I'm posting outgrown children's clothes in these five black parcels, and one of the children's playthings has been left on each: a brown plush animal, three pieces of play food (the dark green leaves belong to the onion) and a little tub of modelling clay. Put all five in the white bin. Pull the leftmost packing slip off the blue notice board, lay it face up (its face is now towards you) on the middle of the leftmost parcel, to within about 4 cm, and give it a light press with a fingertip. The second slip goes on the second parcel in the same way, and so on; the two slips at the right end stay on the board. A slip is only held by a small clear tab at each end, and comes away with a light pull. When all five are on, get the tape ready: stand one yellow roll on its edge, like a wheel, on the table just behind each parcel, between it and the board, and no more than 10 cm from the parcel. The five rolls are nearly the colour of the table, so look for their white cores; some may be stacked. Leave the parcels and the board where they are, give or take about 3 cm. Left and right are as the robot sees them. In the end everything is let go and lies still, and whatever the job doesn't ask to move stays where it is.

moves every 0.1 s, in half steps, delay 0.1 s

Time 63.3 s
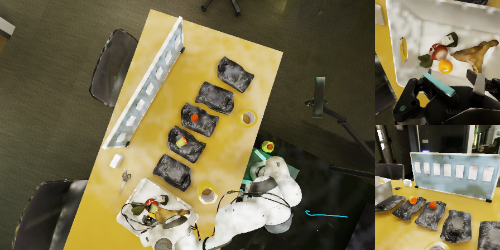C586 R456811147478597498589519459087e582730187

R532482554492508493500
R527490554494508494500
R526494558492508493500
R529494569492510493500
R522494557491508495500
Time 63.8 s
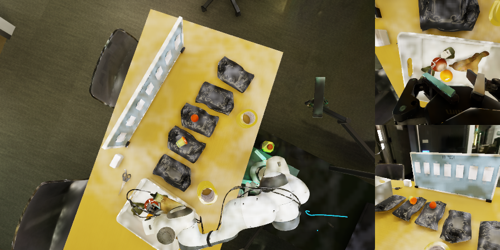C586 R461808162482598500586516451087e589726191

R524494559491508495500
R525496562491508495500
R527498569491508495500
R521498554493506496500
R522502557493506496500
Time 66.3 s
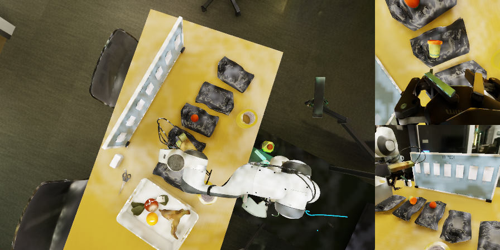C586 R486819233499600503558503419081e600723203

R492520541494502500494
R489520536494500500495
R486518531494500500500
R484516526493500502500
R481512521493498502500
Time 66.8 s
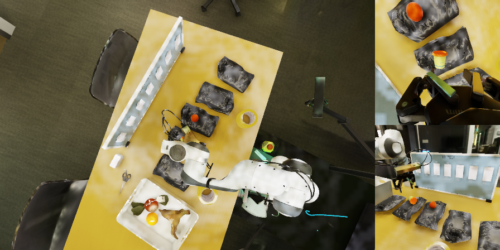C586 R489822241501600503554502416075e599723204

R480510519493498502500
R478510516495496503500
R476510516494496505500
R476510516494496505500
R475508513494496505500
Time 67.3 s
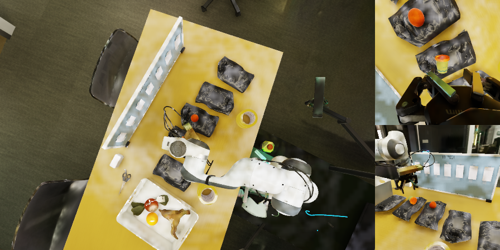C586 R490823244502600503553501415075e598723205

R474506511494496505500
R471504506494496505500
R470504501494494505500
R470504501494494505500
R468504501494494505500
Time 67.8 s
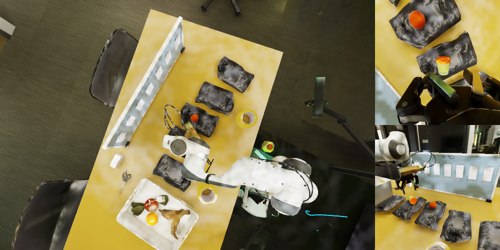C586 R491823245502600502553501415075e597724205

R470502503494496505500
R475502505
R482502503
R489500501
R494500498
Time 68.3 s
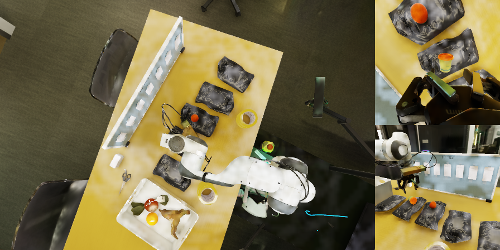C586 R487824246501600500554499416075e595724205

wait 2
R504498499
R504498499
R504498499
R505498497
R503498497
R505498497
R505498497
R504498499
R504498499
R504498499
R505500497
R505500497
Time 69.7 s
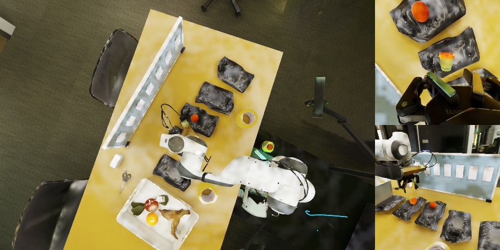C586 R487823246500600500554500416075e595725205

R502502499
hold
hold
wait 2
R496530499502502501500
R492560498502504501500
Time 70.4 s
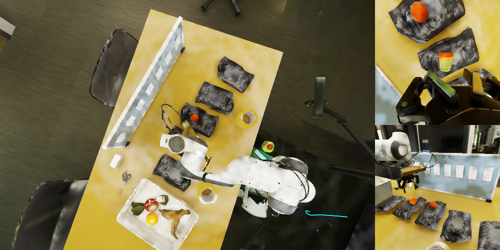C586 R487824245500600500554500416075e595725205

R492560498
R490574499
R487580500501506498500
R487578500
R489572501
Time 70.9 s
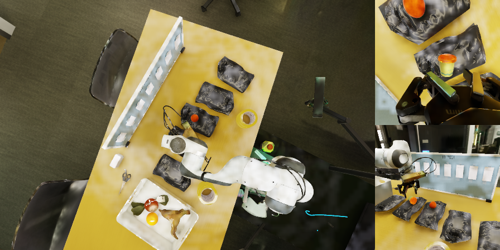C586 R487836245499600500553500415075e592725206

R489548501
R489528503
R489512503500502500460
R491506503500502500460
R491506501500502500460
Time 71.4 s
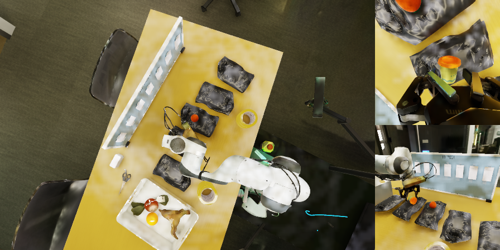C586 R487841245500600500553500415063e589727206

R491506501501502498460
R493506502501502498460
R493506502501502498460
R493504502501500498460
R493504502501500498460
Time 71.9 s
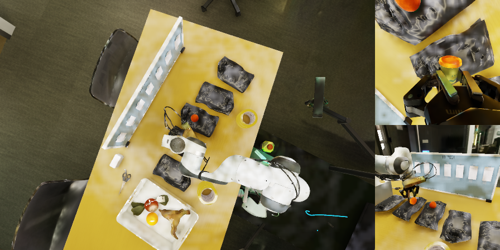C586 R486842245500600500552500415041e589727206

R493502502500500500460
hold
hold
hold
hold
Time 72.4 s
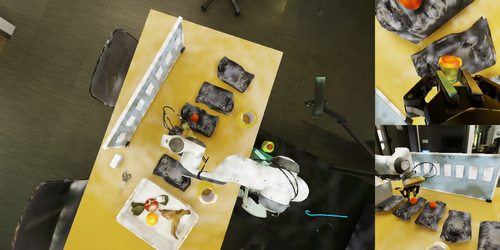C586 R485842245500600501552501415041e588727206

R503470497
R503438497
R499404468
R497378441
R498384416499502498490
R502404404
R505426407
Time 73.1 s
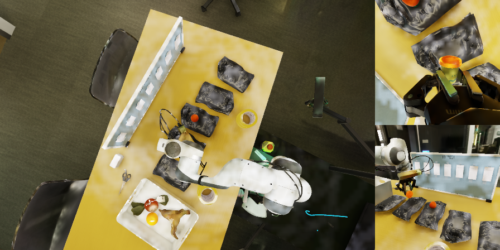C586 R481827235499600499551499414041e591726204

R511452436
R512458441
R510458440
R507452429505502497490
R509454444505502497490
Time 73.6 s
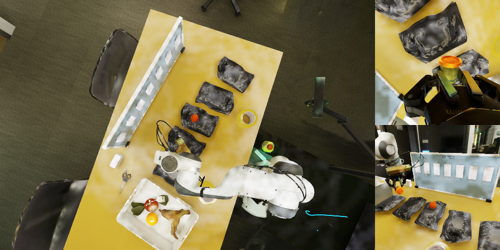C586 R478822220500600497551498414041e593725202

R510452440507502498490
R510452440507502498490
R506450431507502498490
R509456449507500498490
R508458446507500498490
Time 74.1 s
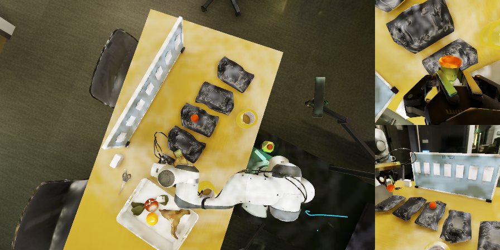C586 R476817206500600497549497413041e593725199

R507458444507500498490
R506456433507502498490
R507462450509502499490
R504464445509502499490
R500466444509502499490
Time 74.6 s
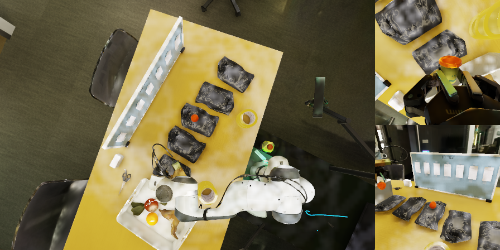C586 R475813192499600497548497412041e593725197

R497466434509502499490
R498470451509500499490
R495474448509500497490
R492474445509502497490
R488474436509502497490
